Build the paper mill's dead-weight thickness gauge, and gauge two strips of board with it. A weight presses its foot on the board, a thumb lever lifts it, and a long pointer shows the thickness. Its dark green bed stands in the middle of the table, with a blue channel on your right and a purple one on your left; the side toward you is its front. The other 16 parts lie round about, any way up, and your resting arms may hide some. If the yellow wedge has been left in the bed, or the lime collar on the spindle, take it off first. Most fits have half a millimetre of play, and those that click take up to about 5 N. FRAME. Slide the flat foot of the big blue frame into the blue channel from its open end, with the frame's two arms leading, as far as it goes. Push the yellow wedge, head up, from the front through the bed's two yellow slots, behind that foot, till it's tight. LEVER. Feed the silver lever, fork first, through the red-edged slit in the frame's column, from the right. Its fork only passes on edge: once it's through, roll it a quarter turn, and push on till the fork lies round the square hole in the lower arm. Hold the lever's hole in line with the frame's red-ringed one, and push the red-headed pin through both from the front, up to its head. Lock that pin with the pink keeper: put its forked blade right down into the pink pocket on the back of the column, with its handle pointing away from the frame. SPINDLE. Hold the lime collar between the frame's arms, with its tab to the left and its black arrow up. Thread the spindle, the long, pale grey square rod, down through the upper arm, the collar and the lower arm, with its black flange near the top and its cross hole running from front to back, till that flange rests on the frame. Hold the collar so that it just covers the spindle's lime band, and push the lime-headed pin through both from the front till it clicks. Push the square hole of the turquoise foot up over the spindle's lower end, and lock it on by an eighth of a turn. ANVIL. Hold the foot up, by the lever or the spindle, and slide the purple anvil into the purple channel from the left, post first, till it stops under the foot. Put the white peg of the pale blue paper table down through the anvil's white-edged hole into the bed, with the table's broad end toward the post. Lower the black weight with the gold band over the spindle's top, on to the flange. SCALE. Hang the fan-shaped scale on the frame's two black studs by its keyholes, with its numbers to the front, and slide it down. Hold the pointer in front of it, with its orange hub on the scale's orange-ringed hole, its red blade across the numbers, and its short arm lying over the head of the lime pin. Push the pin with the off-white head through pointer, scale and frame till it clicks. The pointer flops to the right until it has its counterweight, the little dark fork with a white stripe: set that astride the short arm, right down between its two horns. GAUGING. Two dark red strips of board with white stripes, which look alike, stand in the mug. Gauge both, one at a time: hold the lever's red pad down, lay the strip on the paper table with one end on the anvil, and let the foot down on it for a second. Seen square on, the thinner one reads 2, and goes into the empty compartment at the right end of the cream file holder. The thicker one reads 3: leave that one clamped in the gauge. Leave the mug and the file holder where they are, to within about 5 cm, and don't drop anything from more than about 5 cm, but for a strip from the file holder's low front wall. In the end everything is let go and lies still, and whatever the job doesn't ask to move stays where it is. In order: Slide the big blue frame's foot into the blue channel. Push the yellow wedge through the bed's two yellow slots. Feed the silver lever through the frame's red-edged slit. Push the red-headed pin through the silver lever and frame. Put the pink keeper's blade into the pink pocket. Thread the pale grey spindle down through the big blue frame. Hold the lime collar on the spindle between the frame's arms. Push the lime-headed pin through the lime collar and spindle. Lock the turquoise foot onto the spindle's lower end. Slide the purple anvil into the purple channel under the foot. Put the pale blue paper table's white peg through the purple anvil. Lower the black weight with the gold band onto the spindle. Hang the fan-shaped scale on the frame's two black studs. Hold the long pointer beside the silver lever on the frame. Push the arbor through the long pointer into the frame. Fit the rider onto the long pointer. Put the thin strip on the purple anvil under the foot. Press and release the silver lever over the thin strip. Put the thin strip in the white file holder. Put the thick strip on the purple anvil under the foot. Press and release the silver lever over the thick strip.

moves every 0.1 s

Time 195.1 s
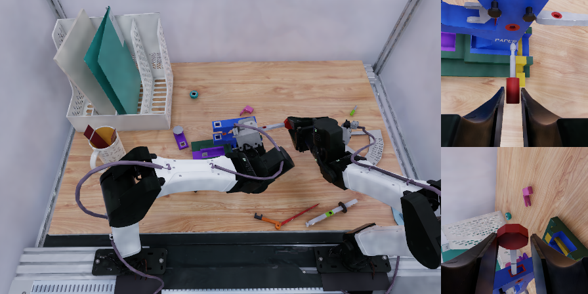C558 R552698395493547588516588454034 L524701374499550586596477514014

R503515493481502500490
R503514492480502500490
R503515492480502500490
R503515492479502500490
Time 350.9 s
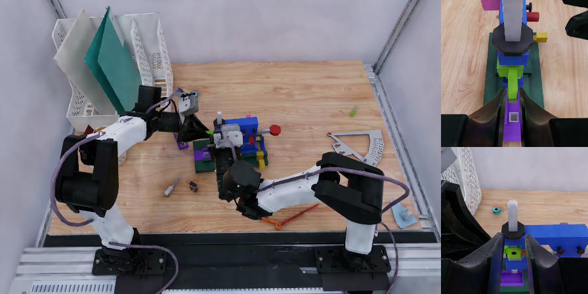C558 R501678378494486599600502506021 L494695386595527513513501401010

R498505501
R498505501
R498504501
R499504501
R499503501
R500502501
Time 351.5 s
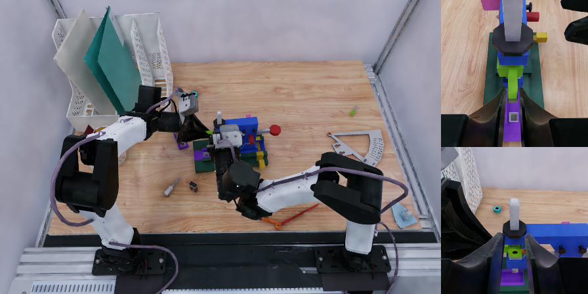C558 R501678378493486599600501507021 L494695386595527513513501401010

hold
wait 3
R507498495500502500500
R514497491500503500500
R528500491499506499500
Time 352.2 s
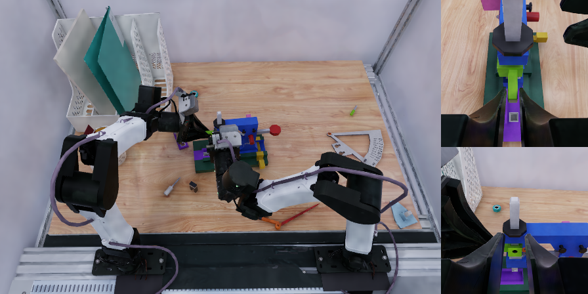C558 R501679378494487599600500507021 L494695386595527513513501401010

R540502491498508499500
R551503493498509500500
R556501497498510501500
R555503500498510501500
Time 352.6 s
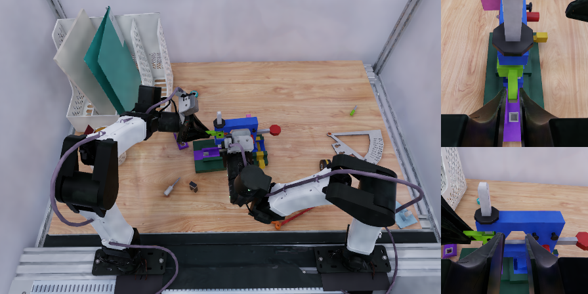C558 R512682377498490599600496501021 L494696386595527513513501401010

R555507503497510501518
R553511504497509501518
R550514503496509500514
R550516504495509500500
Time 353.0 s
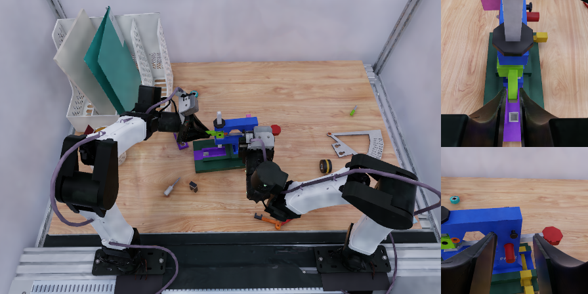C558 R526684379507492599600496493039 L494696386595527513513501401010

R549517505495508500500
R548517505495507500500
R548519506495507500500
R546520507494506500500
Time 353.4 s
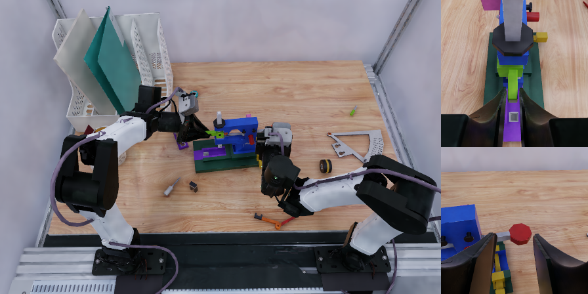C558 R540689383516497599599495484039 L494696386595527513513501401010

R543520507494506500500
R544520508494506501500
R544520508495506501500
R542521507495505501500
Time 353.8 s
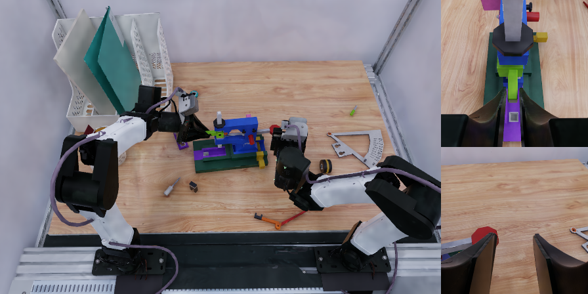C558 R553694388523502597597495477039 L494696386595527513513501401010

R542521508495506502500
R541519509495505503500
R539518509496505503500
R540519510495506503500
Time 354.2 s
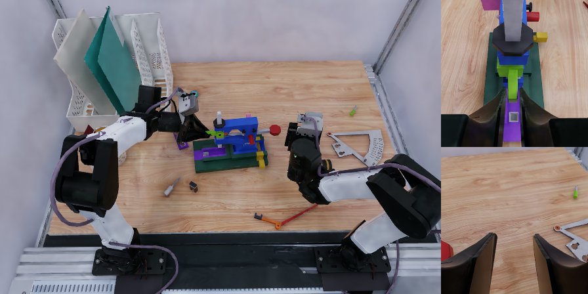C558 R565699393530507595595495470039 L494696386595527513513501401010

R539520510495506503500
R538521511495506503500
R538524512494506503500
R537525513494506503500
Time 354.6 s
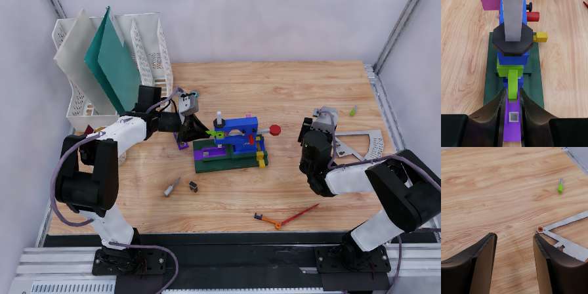C558 R578705397538513592593496463039 L494696386595527513513501401010

R536523515495506504500
R524513512498504504500
R522510515499505504500
R524508517500506504500
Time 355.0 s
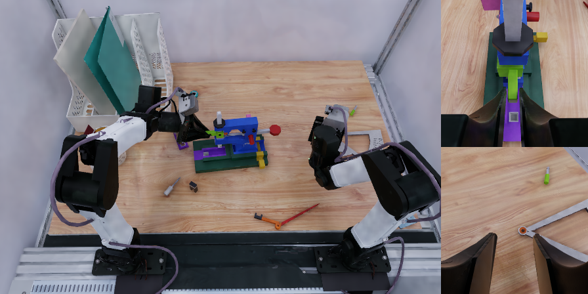C558 R587711401543520588590495457039 L494696386595527513513501401010

R531513521499507504500
R528511516499507503500
R527511516499507504500
R526510518499507504500
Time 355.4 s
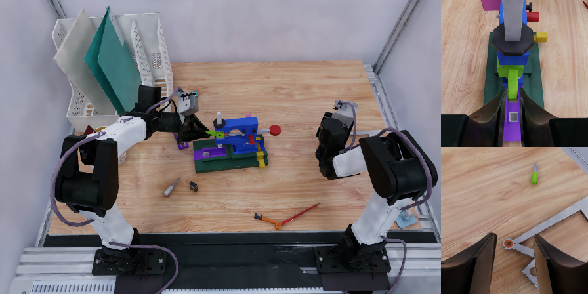C558 R596717407548525584587496451039 L494696386595527513513501401010

R531513522499508505500
R528511515499507503500
R526512515499507503500
R521510515499506503500
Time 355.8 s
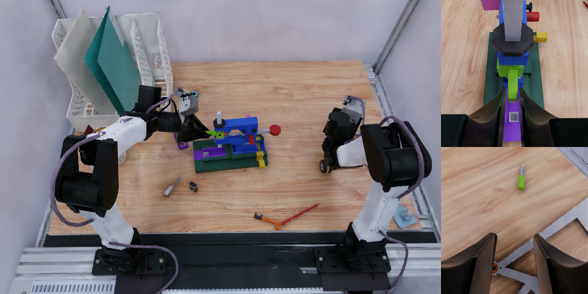C558 R605722412553530579583498445039 L494696386595527513513501401010

R521508520500506503500
R518506514500505502500
R516504511501504501500
R511503510501503500500
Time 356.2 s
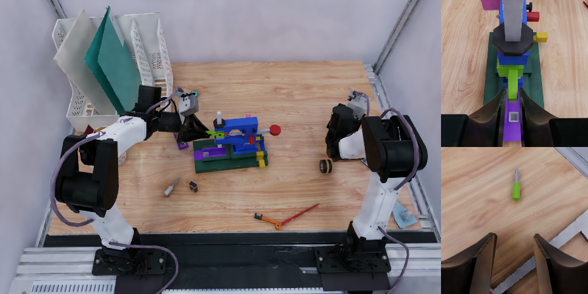C558 R610725417556533576581499441039 L494696386595527513513501401010

R510502511501503500500
R508500511502502500500
R507499508502502500500
R509498507502503499500
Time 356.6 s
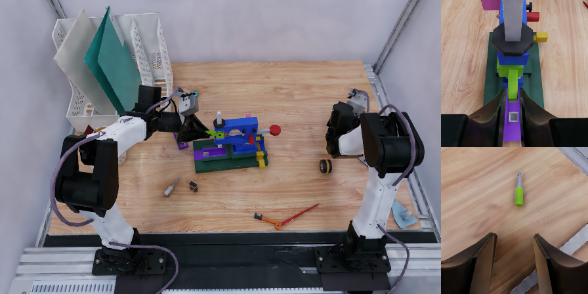C558 R611727420556533576581499441039 L494696386595527513513501401010

R509498507502503499500
R509497508502503499500
R509497507502502499500
R507496505502502499500
